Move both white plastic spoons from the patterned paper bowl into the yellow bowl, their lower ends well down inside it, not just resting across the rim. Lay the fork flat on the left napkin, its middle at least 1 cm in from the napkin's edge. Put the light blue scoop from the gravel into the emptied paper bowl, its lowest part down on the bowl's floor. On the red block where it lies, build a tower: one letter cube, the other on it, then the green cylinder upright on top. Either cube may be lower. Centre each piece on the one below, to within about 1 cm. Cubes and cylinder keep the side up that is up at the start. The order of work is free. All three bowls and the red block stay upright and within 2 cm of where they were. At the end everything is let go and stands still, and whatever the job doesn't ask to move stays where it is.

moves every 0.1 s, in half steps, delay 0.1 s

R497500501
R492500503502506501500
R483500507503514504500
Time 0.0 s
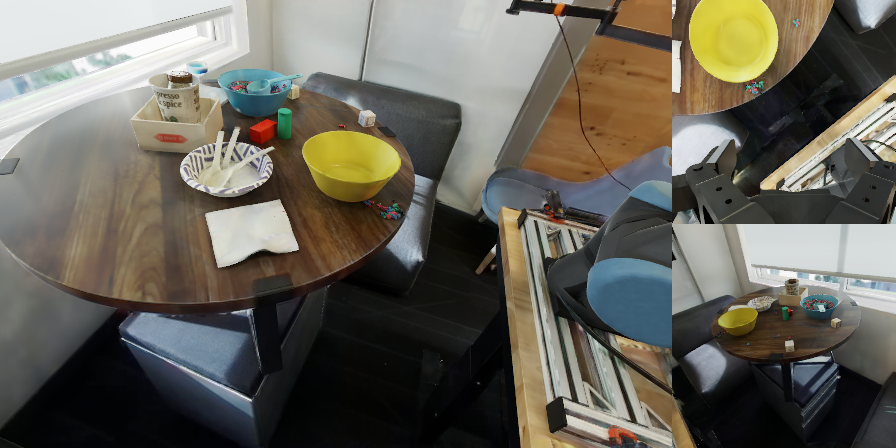C542 R552512365499600502586500552085

R471502510506522505500
R460502514509530509500
R447502516510540512500
R437504515511546514500
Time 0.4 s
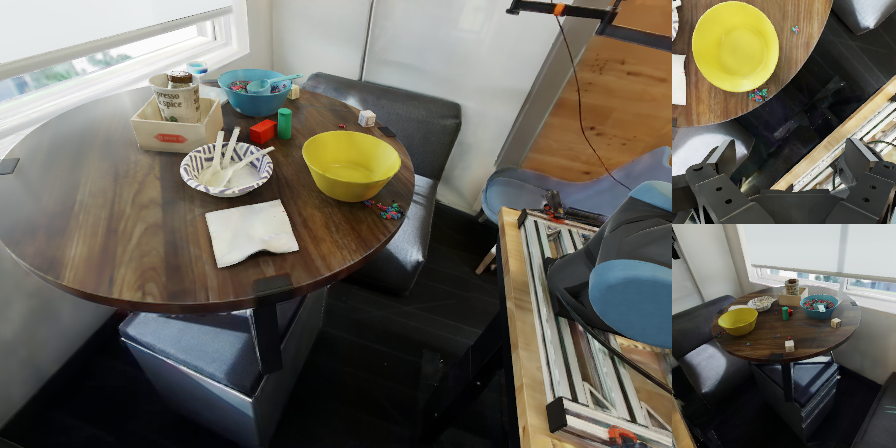C542 R548511367496600506590501543085

R428504516512554517500
R420504514513558520500
R412504512511564523500
R408504510509566527500
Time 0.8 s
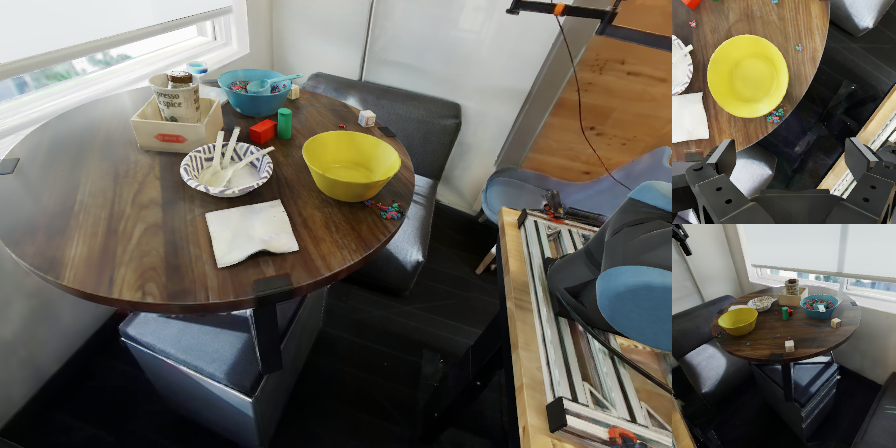C542 R539511369490599512597507522085

R403504506508568529500
R403504501505568531500
R405504498502566532500
R408502492501564534500
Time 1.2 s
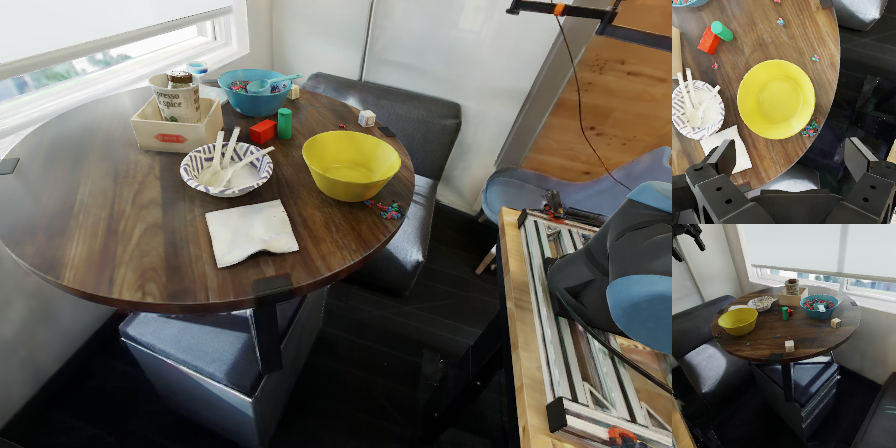C542 R528511370482596519598519494085

R413502491499560533500
R421502488498554530500
R428502487497548528500
R440504486495542524500
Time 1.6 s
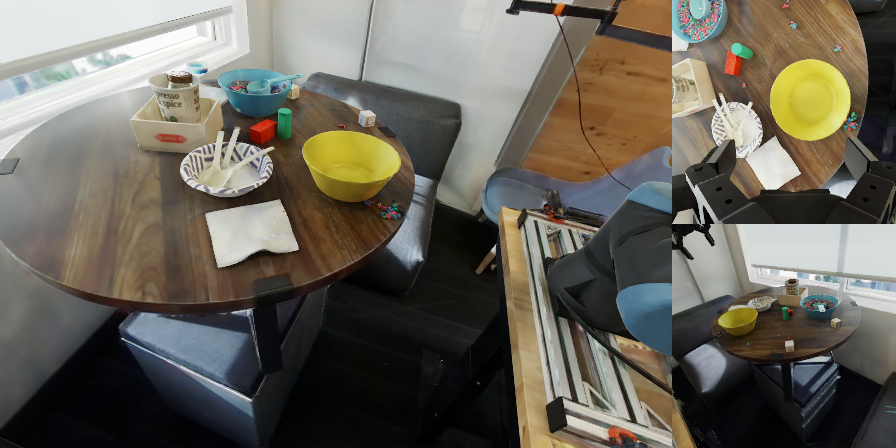C542 R518510369474593525590532471085

R451504487495534520500
R465506489495524515500
R477506493497516510500
R487506494498508504500
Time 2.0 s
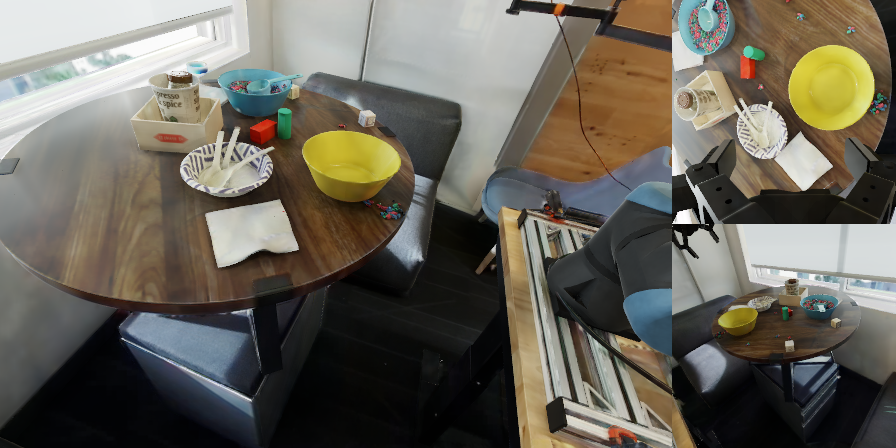C542 R512509368470591527582539459085

R495508497
R499508497
R499506497
R501506498
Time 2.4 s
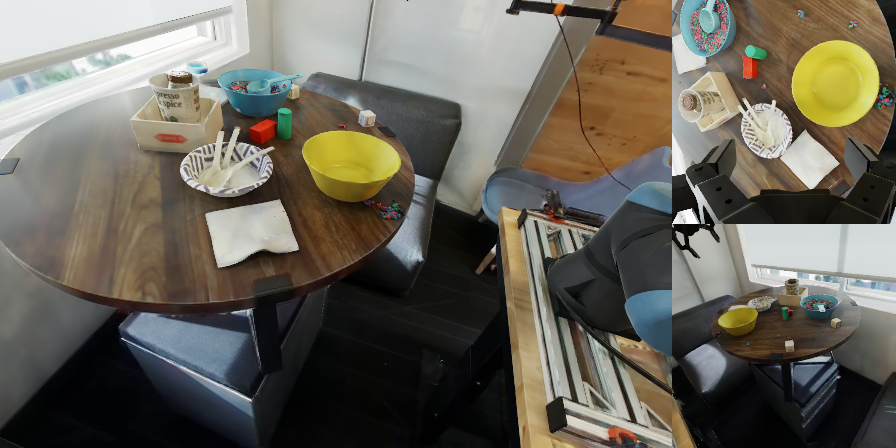C542 R511510367470591527581540457085

R501506498
R500504500
hold
hold
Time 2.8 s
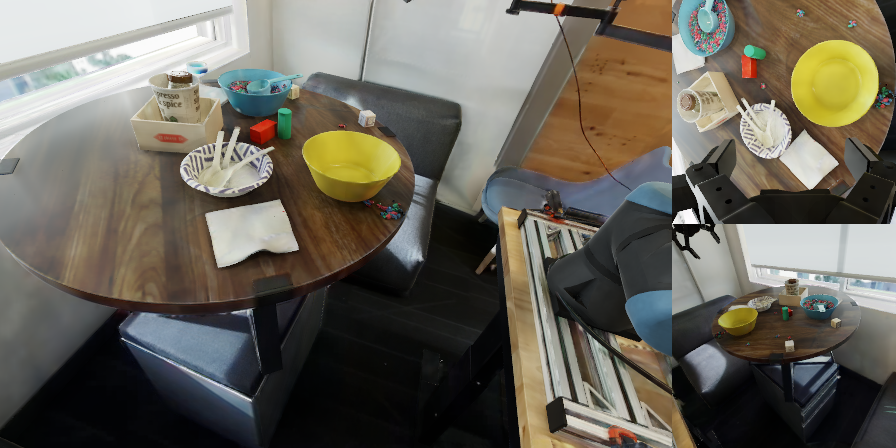C542 R511510367470592527581539457085

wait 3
R489506504498502499500
R459530511491506496500
R415568523483512489500
R368614533473518482500
R328662540465526476500
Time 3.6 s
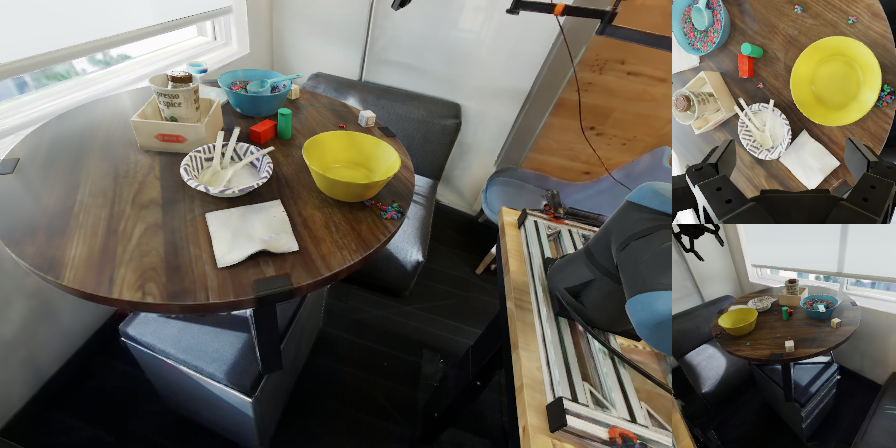C542 R505516369474594524581535453085

R357640532470522479500
R345672533468526475500
R344698530469528473500
R378662522475522479500
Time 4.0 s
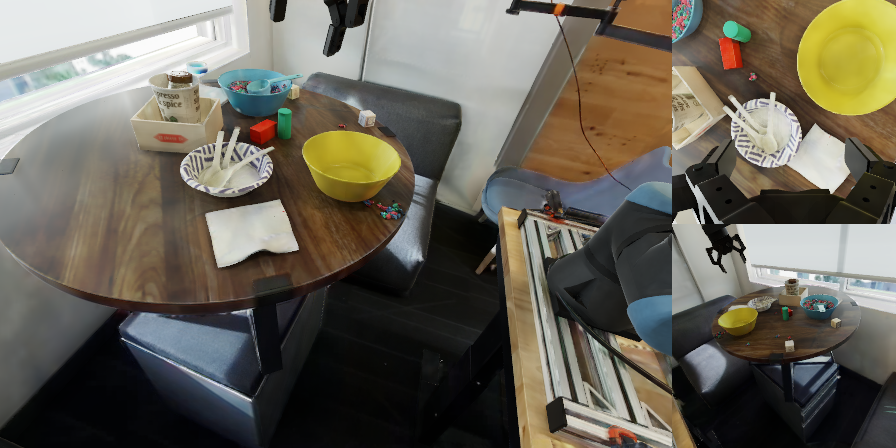C542 R487535373486598513579519442085

R381680519476524477500
R397674514478522478500
R417650510481520480500
R441608507487514487500
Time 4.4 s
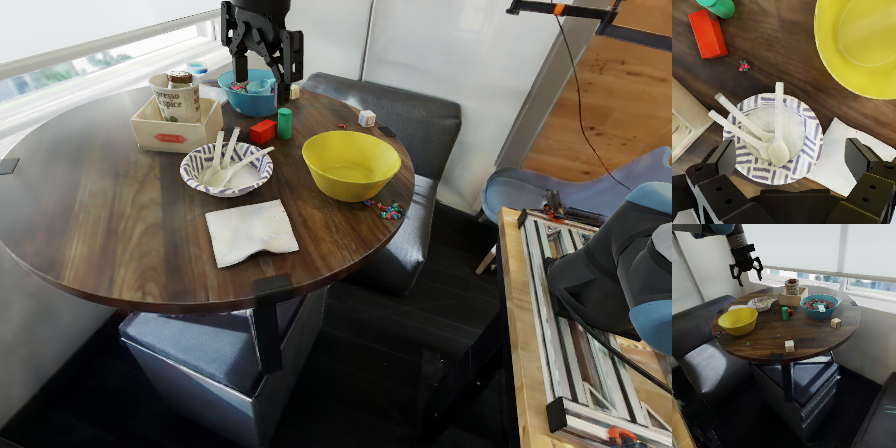C542 R473557376496600504574505433085

R463568502491508491500
R479534501496504496500
R487516498
R492506498
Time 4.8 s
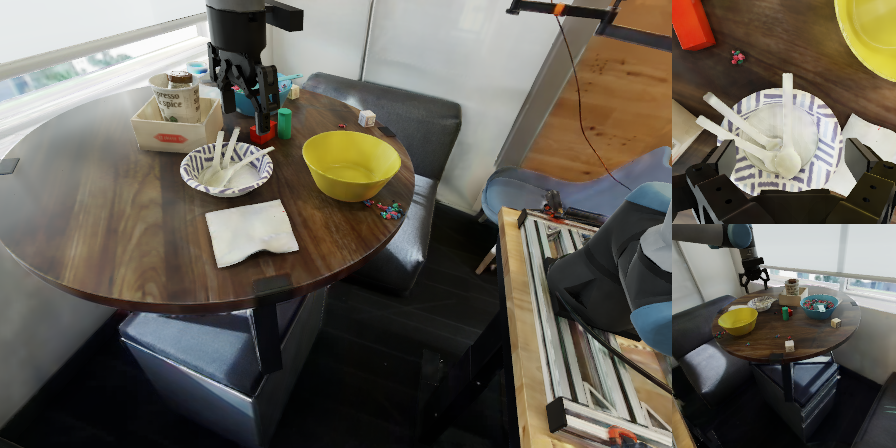C542 R469565376500600500572500430085

R494500499
R496498498
hold
hold
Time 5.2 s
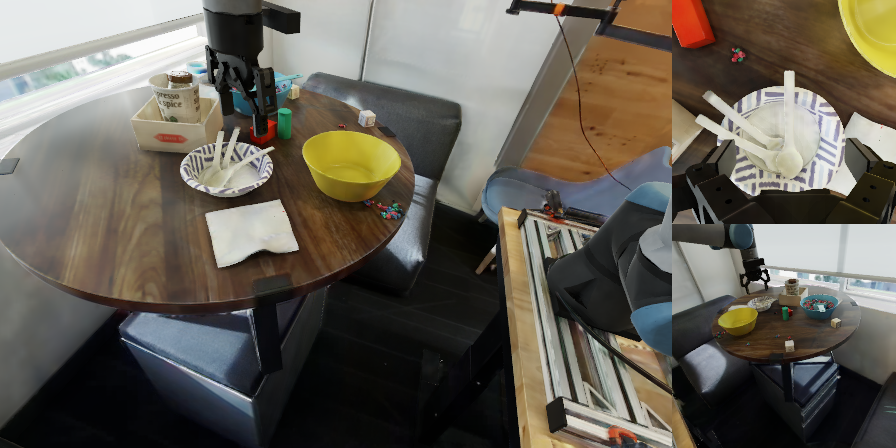C542 R468565376501600500572500430085

hold
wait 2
R502510501500500500460
R502520501500500500460
R503530499500500500460
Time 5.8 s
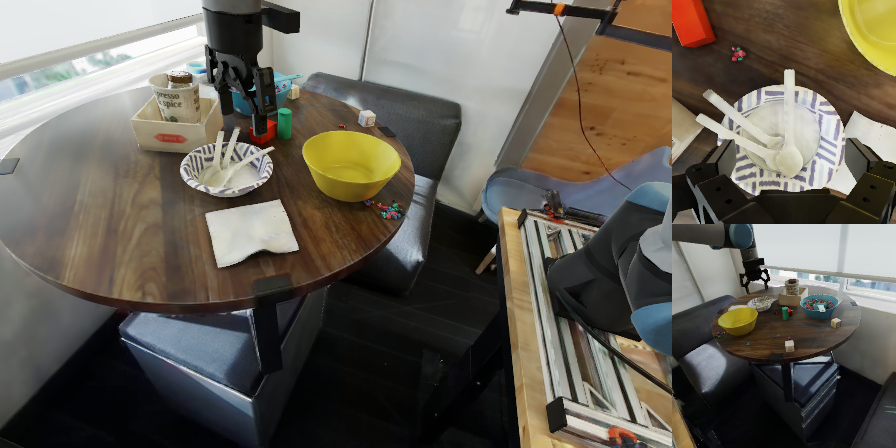C542 R468565376500600500572500430085

R503538499
R503542499500500500460
R503546499500500500470
R503546499500500500479
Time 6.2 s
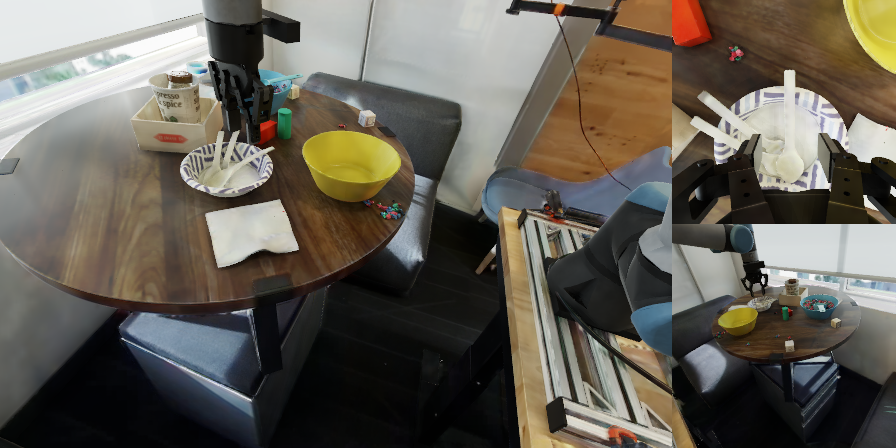C542 R468569376500600500572500430045

R503548499500500500479
R503548499500500500493
R503548499
R502546501
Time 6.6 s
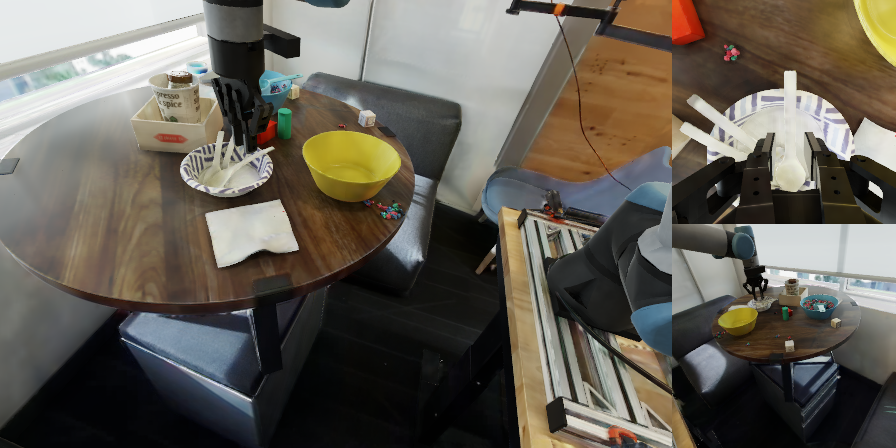C542 R468574376500600500572500430024

R502542501
R502536501
R503530499
R503524499
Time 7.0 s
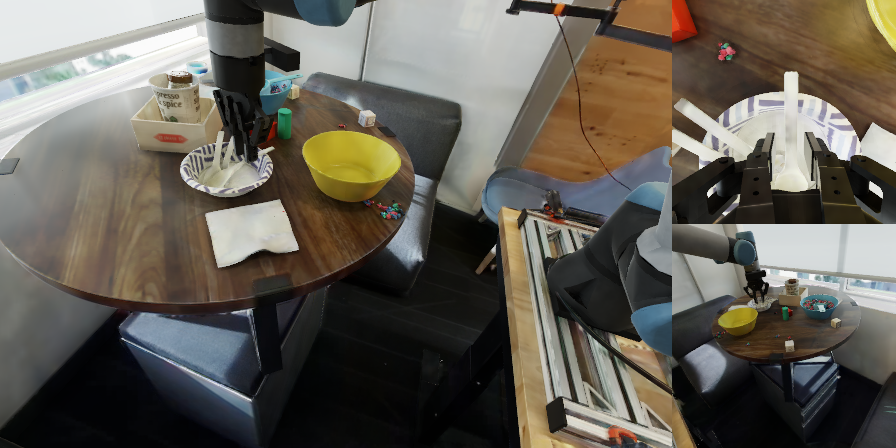C542 R468578376500600500572500430024

R503518499
R503514499
R503512499
R503510499498500499476
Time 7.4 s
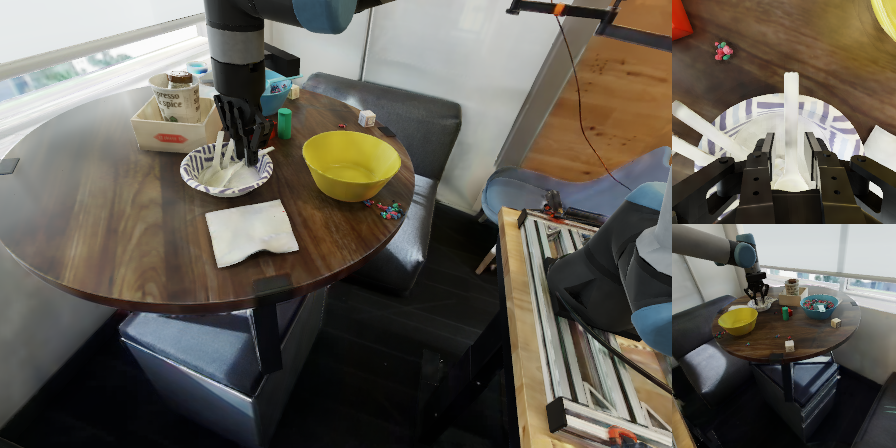C542 R468580376500600500572500430024

R502508501498500499476
R502504501500500500476
hold
R501500503500500500490
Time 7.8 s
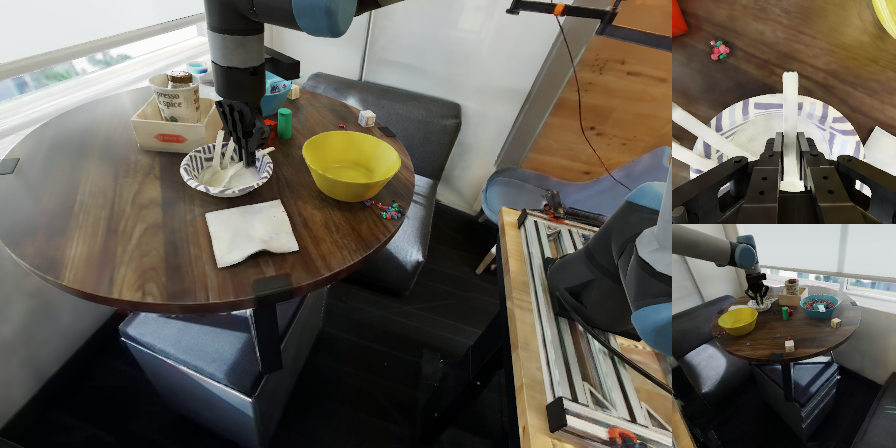C542 R468581376500600500572500430010

R501500503500500500491
R501500503501500498491
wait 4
R501492503
R501482503
R501464503
R499446502
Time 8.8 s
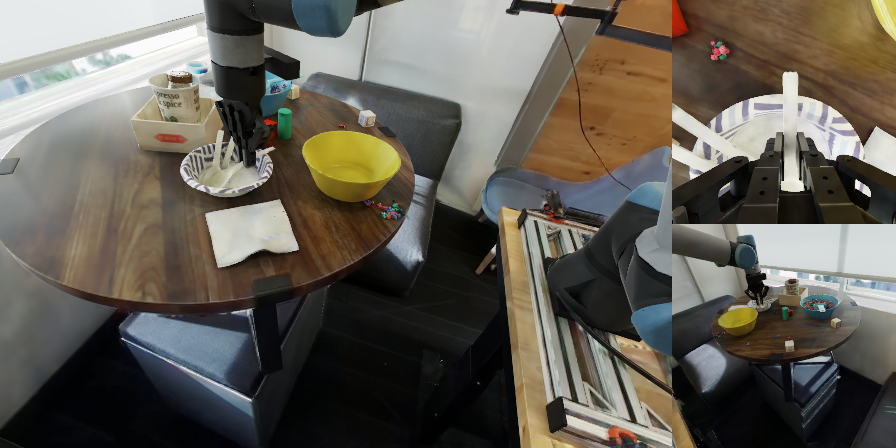C542 R469580376501600500572499430010

R507418504
R513394504
R521396506
R525404508
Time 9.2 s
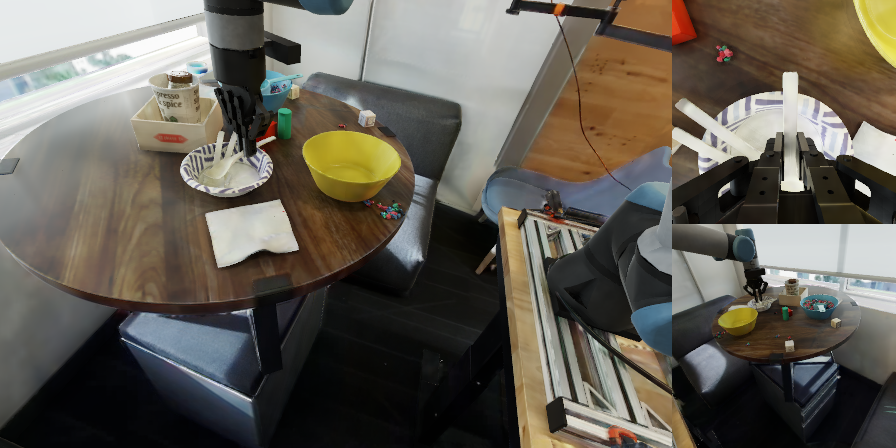C542 R470572375501600499572499430010

R521428508
R514450507
R508466506
R504476506
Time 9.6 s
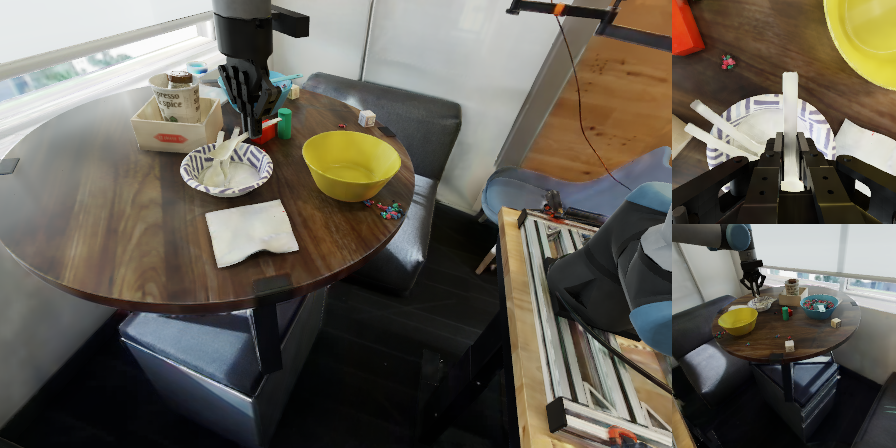C542 R472565376501600499572499430010

R502482505
R500490504
R499496502
hold
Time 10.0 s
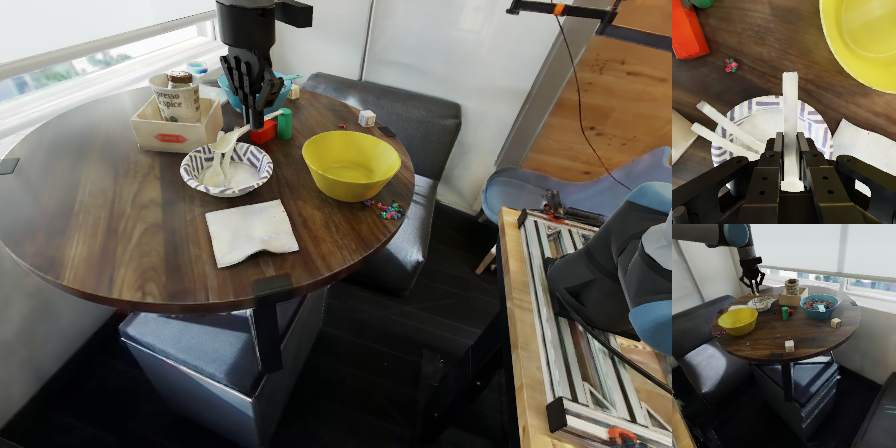C542 R473563376500600500572500430010

R498504499
R498506499
R498506499
R498506499
R498506499
R499506497
R501504498
hold
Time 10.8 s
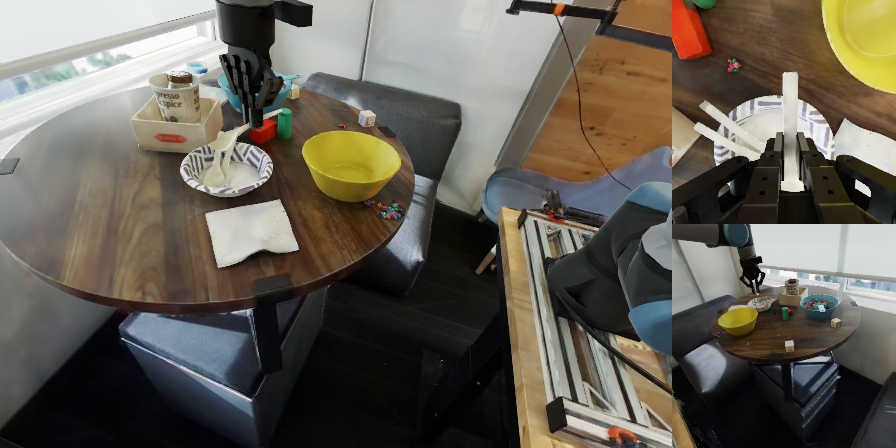C542 R472563377500600500572500430010

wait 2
R519498503503496499491
R569490514509488495491
R638478528519476489491
R707470538529466483491
R752470540533458478491
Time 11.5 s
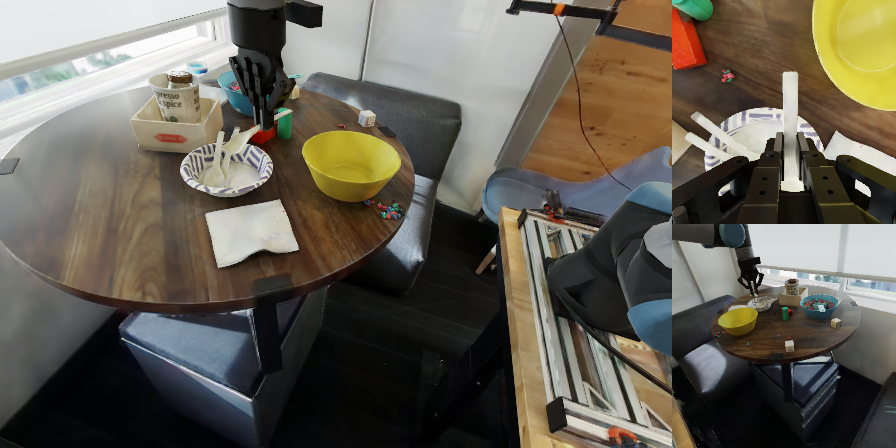C542 R482562378503600505576501435010

R708476531527466482491
R701484526525468481491
R660490519520474483491
R614492514513482487491
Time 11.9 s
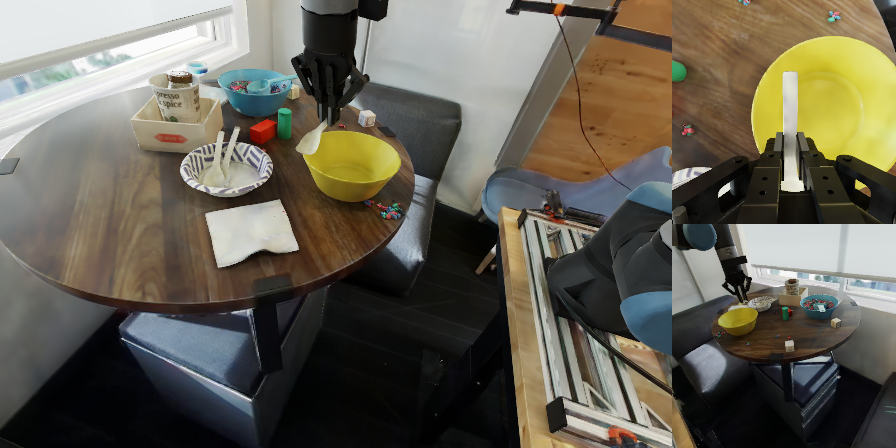C542 R508560382510598517585501447010

R573494510509488491491
R539494506504494496491
R521496503
R510496503
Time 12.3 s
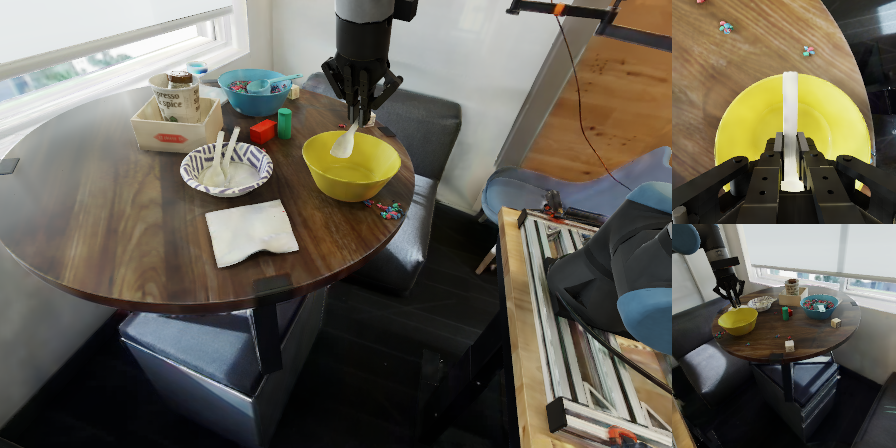C542 R516560383512597521587499451010

R505496503
R504496502
R504496502
R502498501
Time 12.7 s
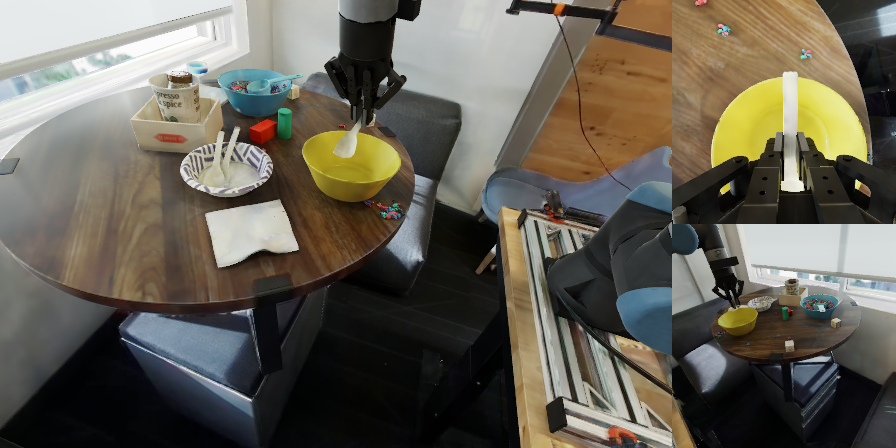C542 R517559383512597521587499451010

hold
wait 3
R498512499
R498522499
R498532499
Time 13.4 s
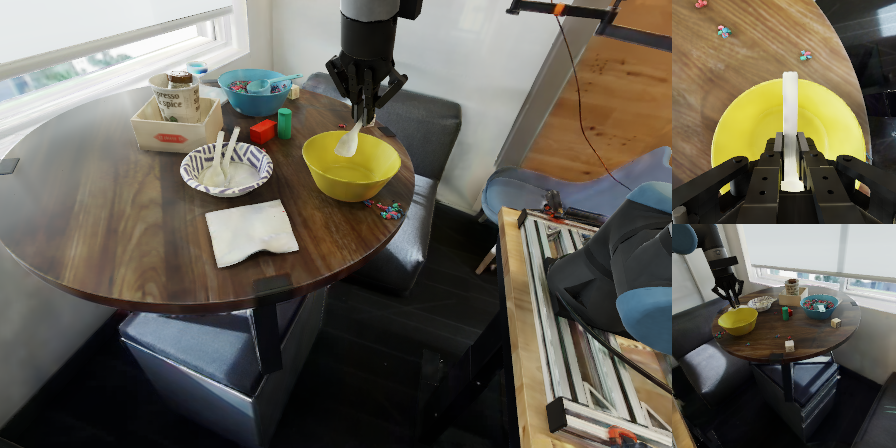C542 R517559383512597521587500451010

R500540500
R500544500
R500546500
R500546500
